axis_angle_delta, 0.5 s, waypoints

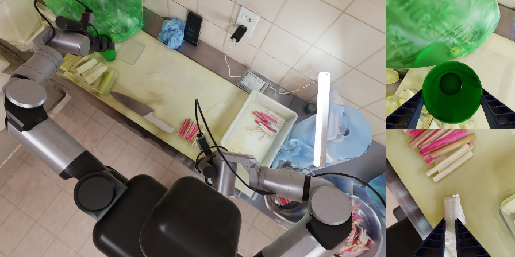R 261 26 32, 17 29 -94, 86 -50 0, 17. L 414 665 109, 51 27 -82, 47 -88 0, 84. Camera 134 15 962, 21 14 -97, 55 -83 0

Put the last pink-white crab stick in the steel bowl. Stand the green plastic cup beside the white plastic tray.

right position: 0.0 0.0 1.3; gripper: 1.5
left position: 0.0 0.0 1.5; gripper: 8.2
